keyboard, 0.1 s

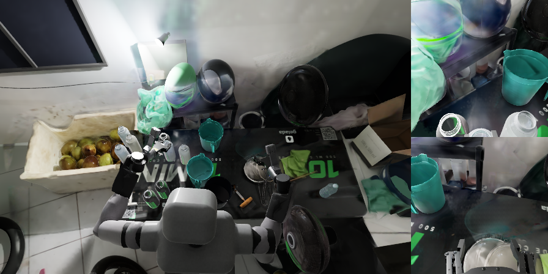R 318 1205 548, -17 58 79, 98 -1 22, 70. L -222 1223 637, 40 59 70, 87 0 -50, 35. Camera 1448, 0 87 48, 100 0 0

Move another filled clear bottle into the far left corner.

L> x35
